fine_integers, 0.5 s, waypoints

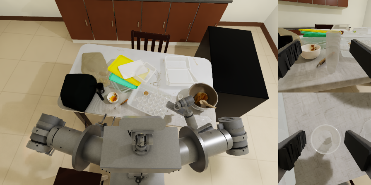R 364 -312 54, 26 -14 -95, -50 -87 -1, 55. L 268 233 129, 95 -30 6, -31 -95 1, 72. Camera -197 24 1382, 48 -1 -87, 1 -100 2
36426,-31158,5380,29350,-7795,4473,5463,26840,23308,12899,19818,-2979,21066,7235

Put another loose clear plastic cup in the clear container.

36412,-31264,3461,29336,-7789,4428,3771,26908,23320,12908,19862,-2917,20924,7107
